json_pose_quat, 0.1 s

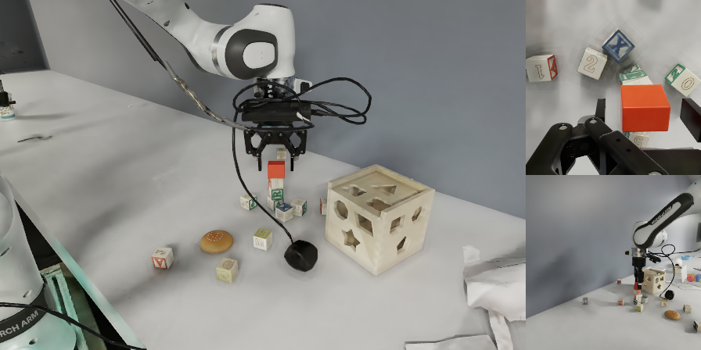R 553 7 112, 1 0 -100, -75 66 0, 71. Camera 98 -565 467, 52 72 -46, 80 -60 -3
{"arm": {"position": [0.553, 0.007, 0.112], "rotation": [0.003, -0.413, 0.911, 0.000], "gripper": 0.071}}

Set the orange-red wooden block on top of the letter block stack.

{"arm": {"position": [0.552, 0.007, 0.160], "rotation": [-0.002, -0.413, 0.911, -0.002], "gripper": 0.087}}
